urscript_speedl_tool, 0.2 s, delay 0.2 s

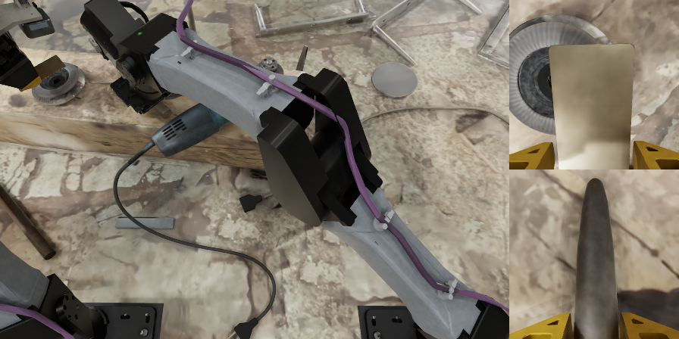R -225 470 378, -40 83 39, 70 0 71, 21. L -411 402 375, 13 98 12, 67 0 -74, 39. Camera 638, -2 91 41, 100 2 0

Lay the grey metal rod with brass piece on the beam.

speedl(in_tool([0.000, -0.002, 0.001, -0.01, -0.01, 0.02]), a=5) # right
rq_move(255) # right
speedl(in_tool([0.000, 0.000, 0.000, 0.00, 0.00, 0.00]), a=5) # left
rq_move(255) # left
